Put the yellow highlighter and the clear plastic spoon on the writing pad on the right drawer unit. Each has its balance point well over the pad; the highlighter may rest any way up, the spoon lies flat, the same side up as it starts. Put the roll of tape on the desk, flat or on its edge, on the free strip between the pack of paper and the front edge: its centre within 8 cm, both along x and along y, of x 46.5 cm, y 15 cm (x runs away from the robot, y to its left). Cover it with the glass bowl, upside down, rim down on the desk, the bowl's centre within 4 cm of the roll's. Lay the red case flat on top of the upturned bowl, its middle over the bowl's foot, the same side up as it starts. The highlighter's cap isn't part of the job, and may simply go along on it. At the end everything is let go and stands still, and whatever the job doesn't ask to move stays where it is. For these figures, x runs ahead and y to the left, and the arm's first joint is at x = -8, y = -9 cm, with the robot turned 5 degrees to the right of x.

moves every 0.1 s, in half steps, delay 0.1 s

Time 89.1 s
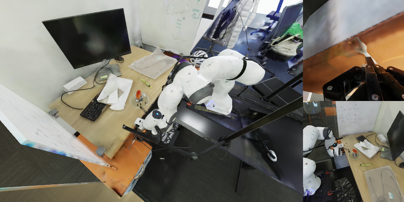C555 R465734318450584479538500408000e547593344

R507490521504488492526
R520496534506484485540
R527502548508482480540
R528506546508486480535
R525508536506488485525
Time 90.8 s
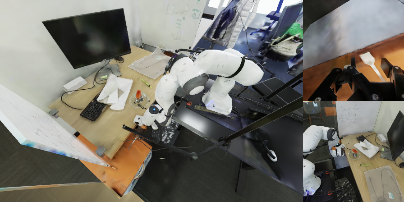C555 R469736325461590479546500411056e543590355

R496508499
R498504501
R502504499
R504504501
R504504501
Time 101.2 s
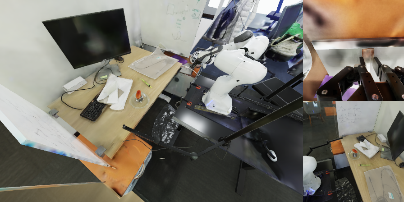C555 R626734546460589522451500413023e670604444

R511508503
R511508501
R511508501
R511508501
R508508499
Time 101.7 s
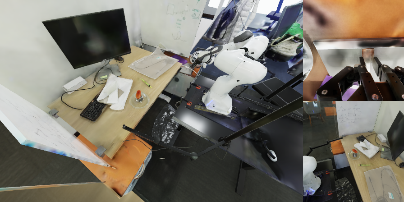C555 R626734546461589521452500412023e669604444

R508508499
R508508497
R508508497
R508508497
R508508497
R508508497
R508508497
R508508497
R508508497500500500514
R508508497500500500514
R508502499499500498514
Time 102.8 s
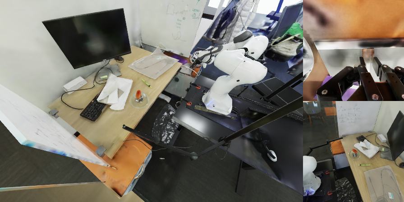C555 R626734547461589521452500412026e669604444

R500500500500500500507
R500500500
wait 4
R501474502501500497500
R504448505503498495500
R503414503504500492500
R501384502504504492500
R489356485503510491500
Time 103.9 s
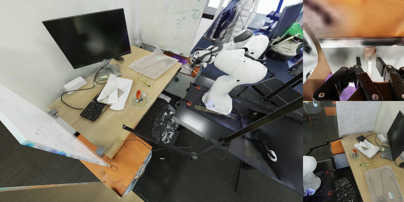C555 R627731548462590522452501412037e669601444

R477340463501516489500
R453338429497524491500
R437346399492530490500
R417362376490532489500
R405374365488534489500
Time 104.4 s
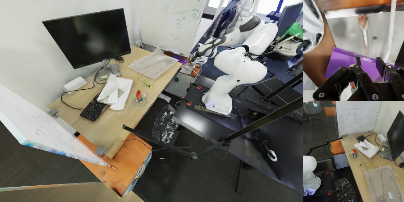C555 R619708547466590528443504418037e665580444

R392384365490532489500
R384390368492530490500e341314465
R379402370493526492500
R377410370495524491500
R378422368494522494500
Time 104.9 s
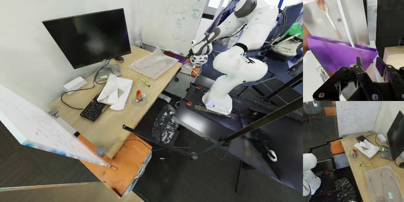C555 R594693530473592528432502426037e643554444

R380434367494522496500
R381446365495520497500
R381454365495518497500
R383460364495516497500
R384464366496516499500
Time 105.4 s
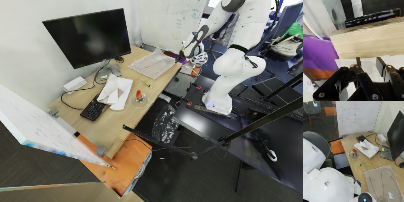C555 R566686510478594526428502431037e615540436

R386466365498514501500
R388470367498512501500
R390472366499512503500
R391474368499510504500
R393476369500510506500
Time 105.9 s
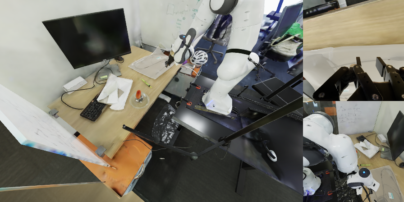C555 R539684489479595525426502433037e592535423

R398480370500510506500
R399484369502508506500
R400486371503508508500
R399490374505508509500
R400498377506508511500
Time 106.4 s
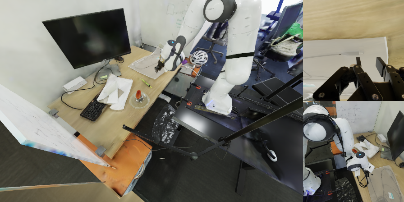C555 R513681466477593527426501433037e575535404

R402508389508506510500
R399518401508506512500
R413526430508508512500
R428532454508508512500
R463528485506510506500
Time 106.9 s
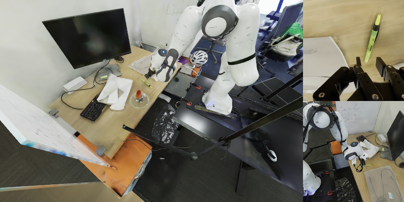C555 R491681443470590530427499431037e565538386

R492522507504510505500
R509512516501510504500
R516506518499510503500
R519502513499510503500
R520502508497510503500
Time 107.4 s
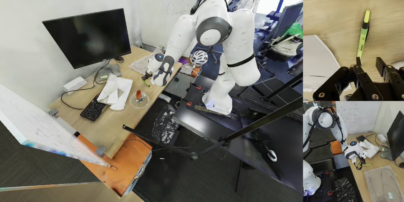C555 R486683442469589534427500432037e560543381

R518504504496508501500
R517504501
R514504497
R508502493
R504500492
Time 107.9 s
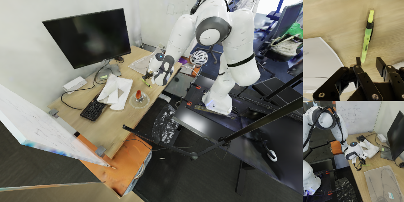C555 R488684444470589534424499435037e560543382

R502498493
R501496496
R499496498
R499494498
R499494498
R499494498
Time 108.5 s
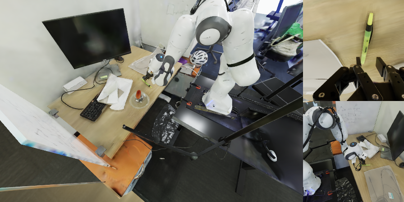C555 R488684443470589534424499435037e560543382

hold
hold
hold
hold
hold
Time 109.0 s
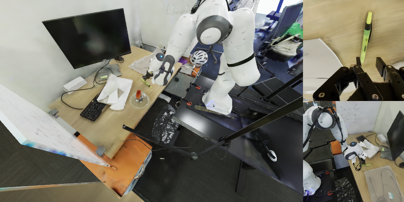C555 R488684443469589533424498435037e560543382

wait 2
R496534508503500497500
R491568516507502496500
R484582522506502498500
R473588528506502500500
R468572530505504503500
R465556528504504505500
R470536523504504507500
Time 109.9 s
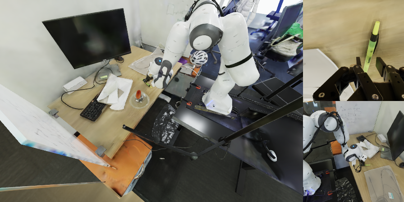C555 R488694444472590534424501435037e555549383

R472524516504502507500
R477516512504502505500
R480514509504502505500
R482512510504502505464
R484514509503502503464
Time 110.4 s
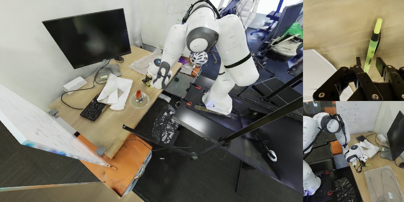C555 R487696445471589534424501435036e553552384

R486514509503502503466
R490512508503502503476
R491500505501502504485
R494492500501502502490
R500470500498502501490
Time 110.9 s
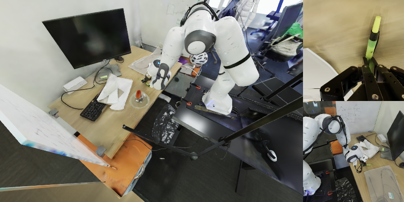C555 R484697446469588536424500435011e551554384

R504448501498502501490
R521434506
R537424511499500496490
R542438505498500494490
R542456494497498492490
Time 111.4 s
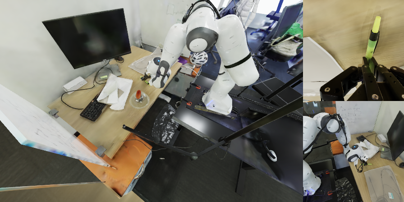C555 R483691449467587537423498437011e553552385

R535472486497496491490
R530482482497494491490
R528484484499494490490
R527484485499494490490
R522482489497496492490
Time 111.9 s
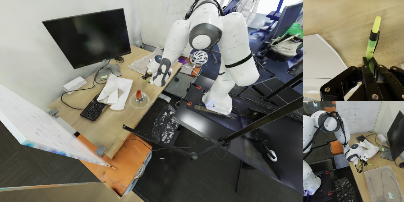C555 R486688449469587537423499437011e555549384

R514484491
R507488496
R504496501
hold
R499506503
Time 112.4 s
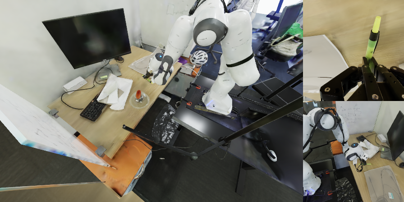C555 R488685448470589535424500435011e558545383

R497506503
R495506504
R495506504
R495506504
R495506504
R495506504
R495504504
R492504503
R492502503
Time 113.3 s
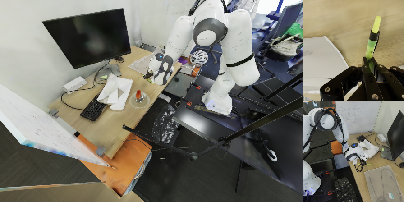C555 R489686448471589535424501435011e558545383

R492500503
R494500502
hold
hold
hold
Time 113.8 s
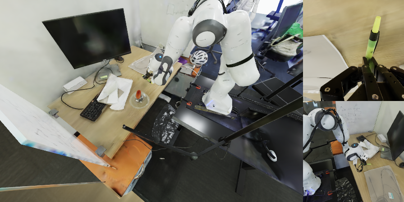C555 R488686448471589536424501435011e558545384

hold
R518478517496502501490
R537456534492502501490
R577448561486502496490
R613440578482498491490
R647446586481496487490
R663450585482496485490
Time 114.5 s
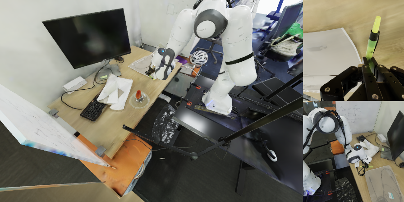C555 R496683460472590533421499438011e564541394

R669458577484494484490
R668468566486494484490
R665478559487492485490
R663486559489492485490
R663490559489492487490
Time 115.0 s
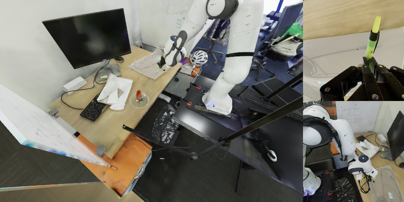C555 R525678481479594527420500439011e583533412

R662494562492494488490
R661498560492494490490
R659502561492492490490
R658508557493490492490
R655514560494490494490
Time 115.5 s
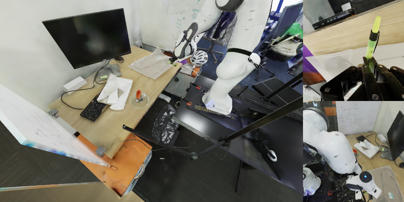C555 R556679498484596524420502440011e600532423

R651524561494488494490
R646536565494488496490
R640554567493486498490
R636568566494484500490
R630588566493482504490
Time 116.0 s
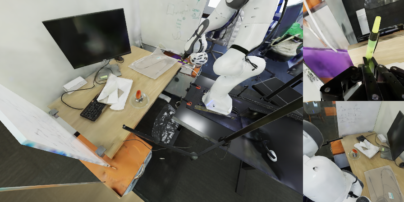C555 R586683512485596523422503438011e619536431

R623602566494480508490
R613616574496476512490
R607624580498474513490e632636568
R595624597503474514490e625650558
R585620609505472515490
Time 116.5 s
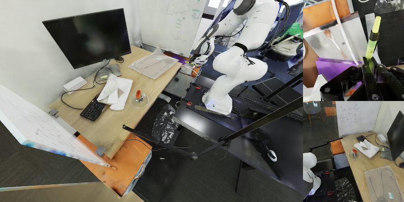C555 R613699525479595521427499431011e643552442

R563608618509472514490
R547600623513472513490
R527592626515472512490
R511590627516472511490
R493590612514474510490
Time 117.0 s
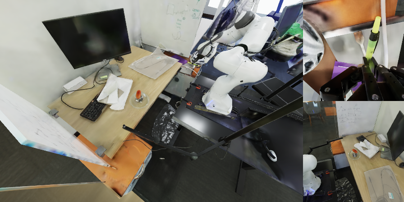C555 R627715545468592525437499423011e659578448

R482592599511474507490
R478588566506478504490
R476582542501480502490
R478566522499484498490
R477550512497484497490
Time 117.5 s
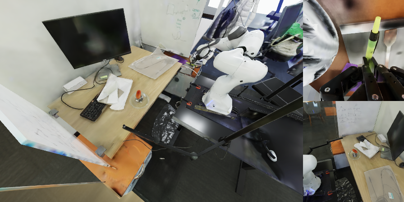C555 R628728559461588528444501417011e660600451

R478532505497486497490
R479520501497486497490
R480512498496488495490e477504512
R480510496496488495490e478500511
R478510492496488495490
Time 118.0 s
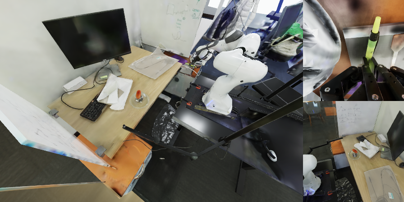C555 R628731561460588528445501417011e658605451

R478512491496488495490
R483512493497492497490
R490508495497494497490
R497504497
hold
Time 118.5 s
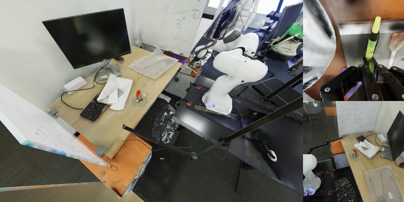C555 R625733561461589524449501414011e656605452

hold
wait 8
R501502497
R501504497
R501504497500500500516
R501504497500500500516
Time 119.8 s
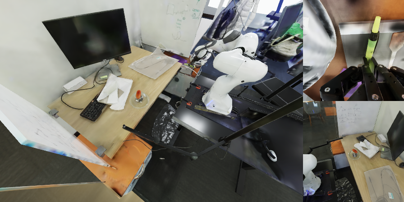C555 R625733561461589524449501414011e656606453

R501504497500500500516
R498502501500500500508
R494498502
R492496503
R492496503
R493496504
R495496504
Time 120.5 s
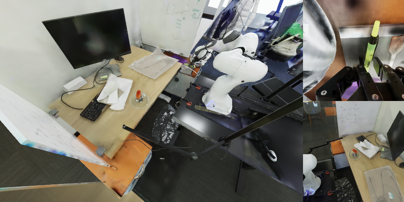C555 R626734560461589523449501414027e656606452

R497498503
hold
R499488504
R501478508502500499500
R502448506
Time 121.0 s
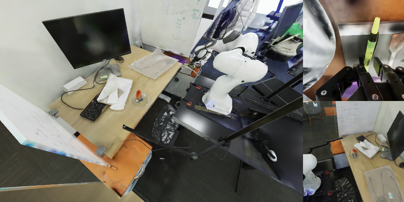C555 R625733560461589524450501414027e656605453

R504420501
R505394484
R504378467
R501374447
R499374433
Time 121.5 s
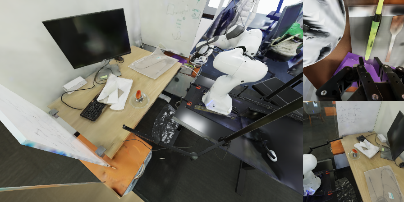C555 R624719563461588526451503413027e658596452

R497390427494504500500
R496406425494506500500
R499438439496506499500
R501464453497506499500
R501484466497506499500
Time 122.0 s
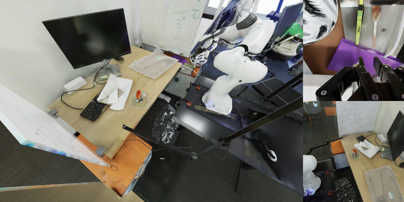C555 R624702556460589524451501413027e662579447

R501492477498506501500
R501494485500506500500
R503492489500506500500e496480495
R503492491
R504492492
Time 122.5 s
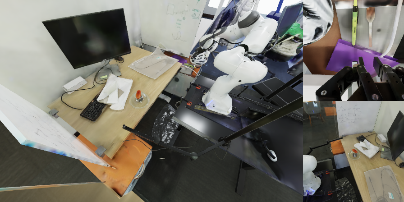C555 R623702553460588524450500414027e662576446

R507494496
R506498498
R504502499
R501504502
R499506503
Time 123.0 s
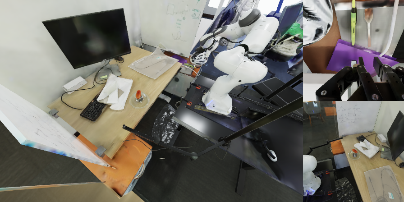C555 R624700552461589524449501414027e662573445

R497504505
R497504505
R497504505
R497504505
R497502505
R499502504
R501502504
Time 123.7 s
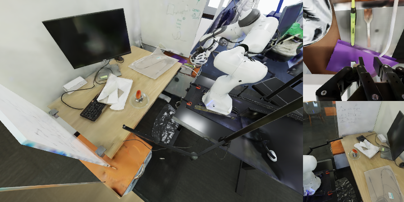C555 R624700552461589524449500414027e662573445

R502502506
R501502504
R501500504
R499502504
hold
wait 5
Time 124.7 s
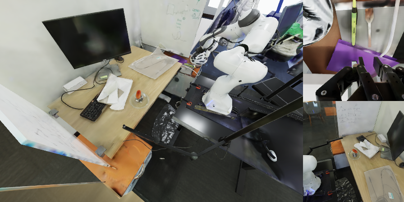C555 R624701553461589524449501414027e662574446

hold
hold
hold
hold
hold
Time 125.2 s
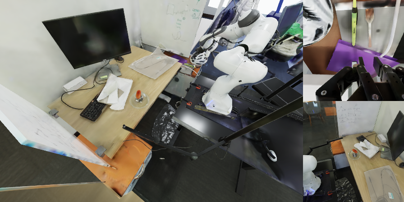C555 R624701553461589524449501414027e662574446

hold
hold
hold
hold
hold
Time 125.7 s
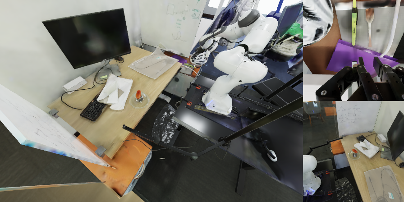C555 R624701553461589524449501414027e662574446

hold
hold
hold
hold
hold
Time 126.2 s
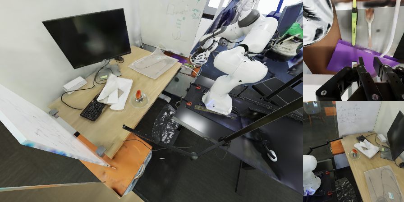C555 R624701553461589524449501414027e662574446

done
